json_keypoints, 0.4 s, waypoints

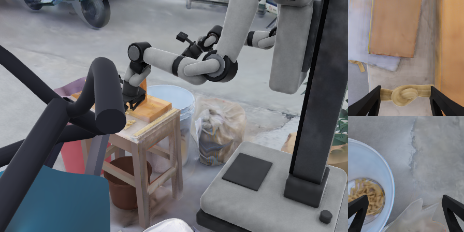R 585 -274 51, 73 -12 -67, 4 -98 22, 89. L 520 268 51, 28 -4 -96, -15 -99 -1, 57. Base. Camera -201 1161 691, 44 -75 -50, -86 -50 0
{"right": {"points": [496.7, -259.4, 131.7, 582.6, -221.1, 39.5, 586.5, -327.2, 63.3]}, "left": {"points": [486.0, 272.9, 165.8, 514.3, 230.2, 50.6, 526.0, 306.6, 51.1]}, "base": [0.0, 0.0, 0.000]}

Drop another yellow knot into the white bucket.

{"right": {"points": [496.7, -259.4, 131.8, 582.7, -221.2, 39.6, 586.5, -327.3, 63.4]}, "left": {"points": [483.5, 275.7, 167.8, 512.3, 233.0, 52.9, 523.0, 308.4, 52.8]}}
